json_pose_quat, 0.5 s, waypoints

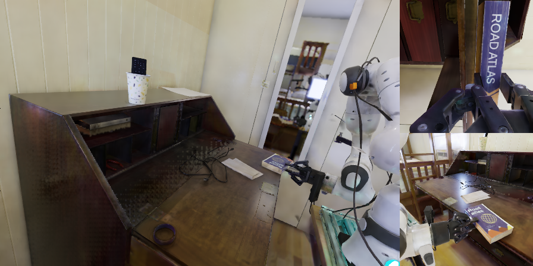R 216 -461 3, 93 -36 -7, 7 -3 100, 30. Camera 366 587 421, 31 -90 -32, -91 -38 17
{"arm": {"position": [0.216, -0.461, 0.003], "rotation": [0.561, 0.604, 0.414, 0.385], "gripper": 0.030}}

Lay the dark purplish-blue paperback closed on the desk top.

{"arm": {"position": [0.229, -0.466, 0.101], "rotation": [0.563, 0.604, 0.412, 0.386], "gripper": 0.000}}
